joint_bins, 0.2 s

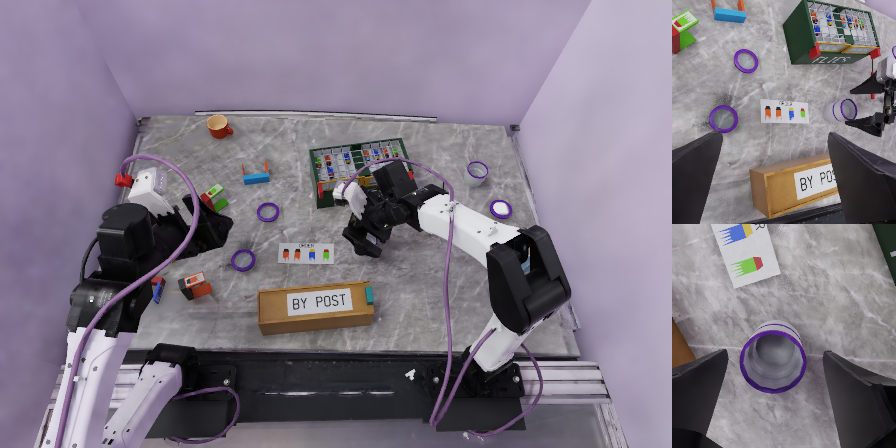R joints 29 97 65 -29 -23 -37, 315 -74 97, 20 57 -80, 95 -31 2, 81. L joints -7 38 53 -40 9 -26, 231 233 287, 86 -28 -42, -6 -88 46, 87. Camera -164 16 965, 51 -3 -86, -1 -100 2

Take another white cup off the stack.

128 129 127 130 128 128 238 128 128 128 128 128 128 255
